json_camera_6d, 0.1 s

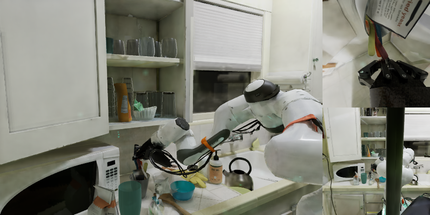R -135 264 1066, -68 56 47, -73 -48 -48, 10. Camera 523, -1 -100 -10
{"arm": {"position": [-0.135, 0.264, 1.066], "rotation": [0.047, 0.675, -0.737, -0.734, -0.477, -0.484], "gripper": 0.010}}

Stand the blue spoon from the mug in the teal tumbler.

{"arm": {"position": [-0.130, 0.244, 1.060], "rotation": [-0.001, 0.734, -0.679, -0.737, -0.460, -0.496], "gripper": 0.000}}
